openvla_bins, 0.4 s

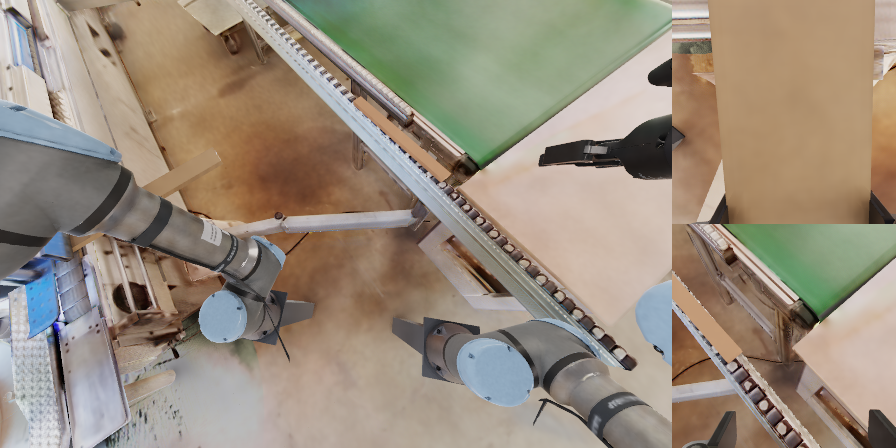R 409 -111 383, 13 -15 98, 99 7 -12, 87. L -740 -57 785, 10 34 94, -57 -75 33, 82. Camera 773, -8 -35 -94

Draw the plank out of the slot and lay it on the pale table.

92 118 136 133 119 109 254 164 103 134 128 128 128 179
